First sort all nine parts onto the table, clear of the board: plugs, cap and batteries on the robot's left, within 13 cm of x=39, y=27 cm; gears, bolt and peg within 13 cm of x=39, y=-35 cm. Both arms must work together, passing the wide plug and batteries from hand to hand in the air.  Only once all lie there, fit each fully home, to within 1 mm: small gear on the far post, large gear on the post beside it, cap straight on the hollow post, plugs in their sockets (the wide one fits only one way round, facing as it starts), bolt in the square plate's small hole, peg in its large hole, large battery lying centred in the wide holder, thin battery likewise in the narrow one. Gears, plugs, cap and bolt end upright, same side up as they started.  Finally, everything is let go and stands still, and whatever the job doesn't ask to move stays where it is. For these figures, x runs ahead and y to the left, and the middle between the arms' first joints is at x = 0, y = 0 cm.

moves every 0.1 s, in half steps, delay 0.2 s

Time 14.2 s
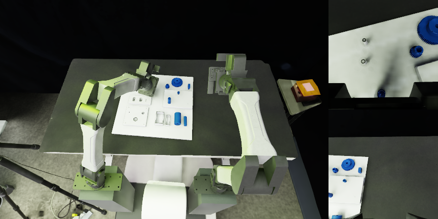C558 R557664377502569573600502496073 L479714406517583553593503464031

L502496518
L501496514
L499496508
L497498506
L498500504
hold
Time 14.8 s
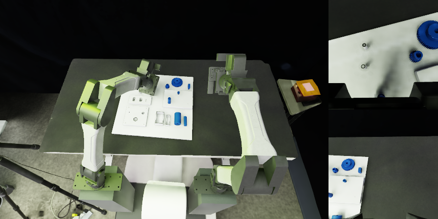C558 R557664377502569573600502496073 L480713408518583553593503464031

hold
hold
hold
L500500500500500500469
L500500500500500500469
L500500500500500500484
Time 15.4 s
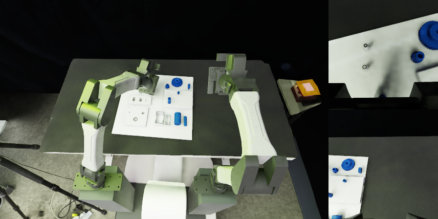C558 R557664377502569573600502496073 L480713409517583553594503465017

L500500500500500500491
L500500500500500500491
L500500500500500500491
L500482500
L500464500500498500491
L484440503502492498491
L465418507506488499491
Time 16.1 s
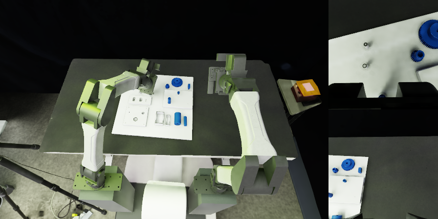C558 R557664377502569573600502496073 L479712408517584551594503465010

L439420508508484497491
L422418513514482497491
L421424513516484495491
L416446498512486499491
L413472484506488501491
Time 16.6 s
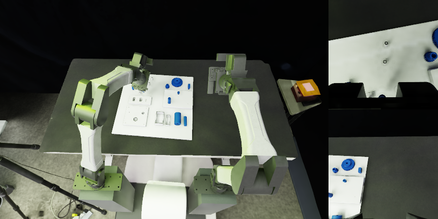C558 R557664377502569573600502496073 L468704410512584553597502475010

L415488480502490502491
L415488484504492500491
L415482486506492501491
L419478487508494501491
L419478489508494501491
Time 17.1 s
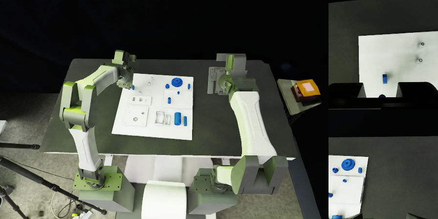C558 R557664377502569573600502496073 L449703410505584554599502487010

L419480487506494503491
L421484485506494503491
L423498485506492503491
L431510486506494503491
L443516483506496503491
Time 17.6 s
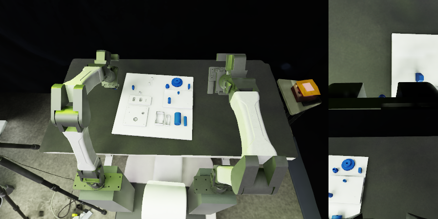C558 R557664377502569573600502496073 L431703410500583555600502497010

L463524483504498502491
L484530482502498502491
L493530483
L496532482500498502491
L496534480
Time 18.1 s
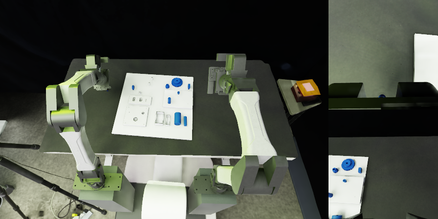C558 R557664377502569573600502496073 L423707411497581558600503502010

L496536480
L496536480
L496536480494498501491
L496538476490498501491
L498536476490498501491
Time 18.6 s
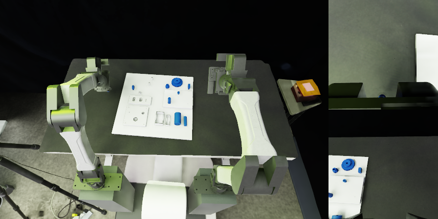C558 R557664377502569573600502496073 L423710411497580560600503502010

L498532478492498501491
L498528478492498501491
L498526478494498501491
L498526478494500501491
L498524478494500501491
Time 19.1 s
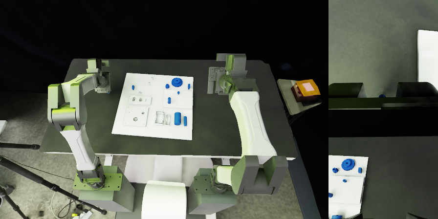C558 R557664377502569573600502496073 L423712410497581558600502502010

L498524480494500501491
L498524480494500501491
L498524480494500501491
L498518482
L497510490
L496502498
hold
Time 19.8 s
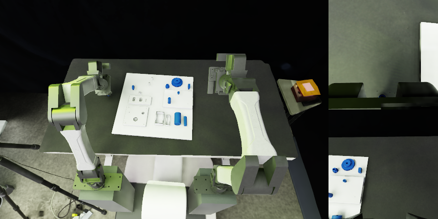C558 R557664377502569573600502496073 L423715408497583556600502502010

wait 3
L498502498500500502518
L498500498500500500518
L500500498500500500516
L500496502
L502494504
L502494504
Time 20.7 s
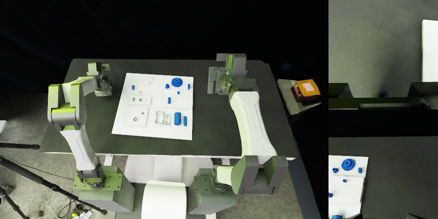C558 R557664377502569573600502496073 L422716407497583555600502502026

L502494504
L502494504
L504482504506500501500
L503466506512500499500
L503454506516500499500
L504442504520500500500
L503432506524500500500
L503430506524500500500
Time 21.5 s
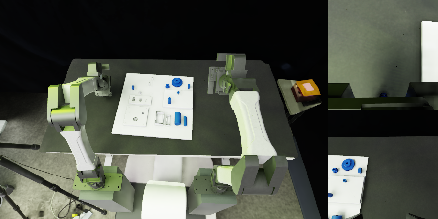C558 R557664377502569573600502496073 L422714407497581558600502502026

L518434504512502501500
L534438503504502500500
L559446509496502500500
L582440530500502500500
L577442539504498498500
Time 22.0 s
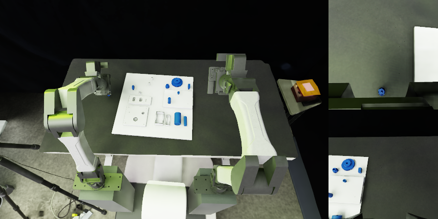C558 R557664377502569573600502496073 L426708405497581558600503501026

L575468533498496498500
L574494523488494499500
L576504521486494499500
L558496521494494497500
L548490524498492498500
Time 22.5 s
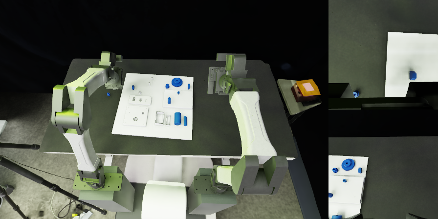C558 R557664377502569573600502496073 L442704408498585552600504497026

L544488522498492498500
L542492524498494498500
L545494518498496498500
L541494516498496498500
L529492515
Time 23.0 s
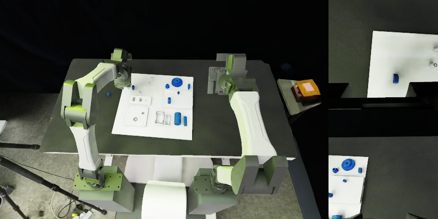C558 R557664377502569573600502496073 L450704410498587548600504498026

L522494518
L520498518500496498500
L520500520
L522504518
L522502518500498498500
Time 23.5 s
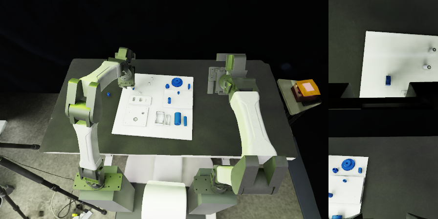C558 R557664377502569573600502496073 L453705411498588547600503499026

L521498516
L517492516
L515490511
L513490511
L513492511
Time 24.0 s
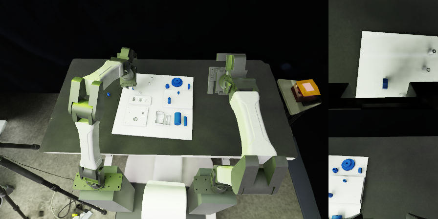C558 R557664377502569573600502496073 L454706412498589546600503499026

L513492511
L511494509
L506496505
hold
hold
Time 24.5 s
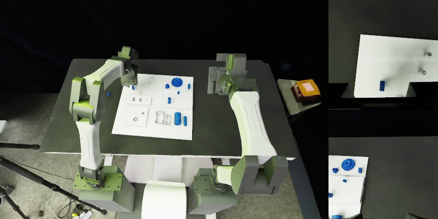C558 R557664377502569573600502496073 L456705414498588547600503499026

hold
L497502514
L494502526
L492502523
L492506517498504500500
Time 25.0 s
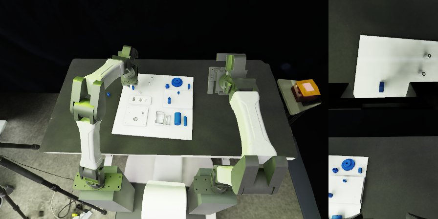C558 R557664377502569573600502496073 L457706415498588547600503500026

L493510513494506499500
L493516511494510499500
L491518507494512499500
L494514503494510499500
L496512502494512497500
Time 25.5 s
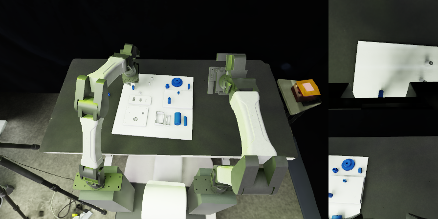C558 R557664377502569573600502496073 L456708418497589545600504498026

L496512502494512497500
L496510500496510498500
L496510500496510498500
L496510498496510498500
L496508500496508496500
